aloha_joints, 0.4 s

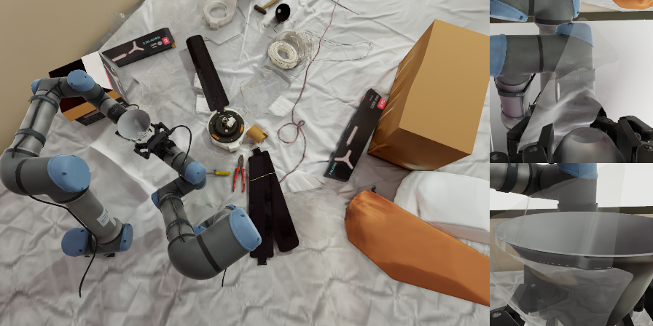R joints -57 -78 -145 37 109 -3, 413 -37 385, 61 78 -11, 79 -62 0, 88. L joints -85 -115 -79 -166 43 -1, 408 -45 359, -62 -78 0, 78 -62 0, 51. Camera -15 -449 1318, 30 0 -95, -1 -100 0
[-1.481, -2.015, -1.374, -2.891, 0.758, -0.017, 0.58, -0.994, -1.364, -2.528, 0.639, 1.899, -0.053, 1.00]

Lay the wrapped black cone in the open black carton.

[-1.481, -2.015, -1.374, -2.891, 0.758, -0.017, 0.36, -1.084, -1.214, -2.556, 0.514, 1.986, -0.064, 1.00]
